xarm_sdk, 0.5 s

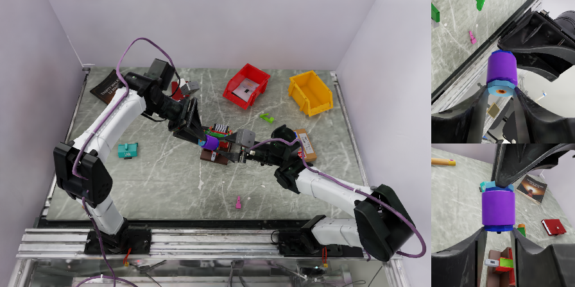R 238 -3 222, 22 98 -1, 89 -20 40, 33. L 245 51 255, -9 -80 -60, -18 -58 80, 33. Camera -200 28 953, 52 -3 -85, 0 -100 3
right.set_servo_cartesian([238.4, -2.9, 222.4, 91.0, -66.2, 166.4])
right.set_gripper_position(303)
left.set_servo_cartesian([245.0, 51.2, 254.8, 127.0, -5.4, -10.6])
left.set_gripper_position(305)

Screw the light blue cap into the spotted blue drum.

right.set_servo_cartesian([238.4, -2.7, 221.5, 92.0, -66.4, 164.6])
right.set_gripper_position(0)
left.set_servo_cartesian([244.0, 48.5, 257.0, 137.7, -25.3, -29.9])
left.set_gripper_position(277)
